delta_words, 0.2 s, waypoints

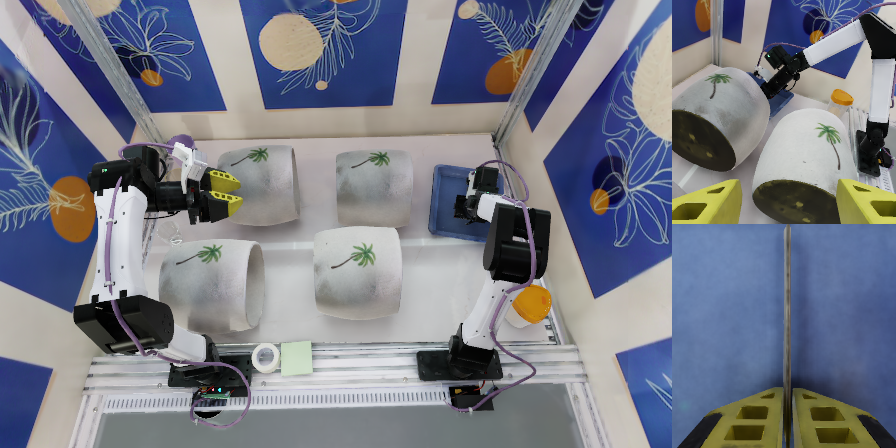R 376 968 607, 10 87 48, 98 0 -21, 4. L -212 602 424, 95 22 20, 26 -25 -93, 46. Camera 988, -2 86 50, 100 2 0

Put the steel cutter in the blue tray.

R up 2 away 1 tipaway 0 close 4 L near 6 tipnear 3 cw 1 open 1
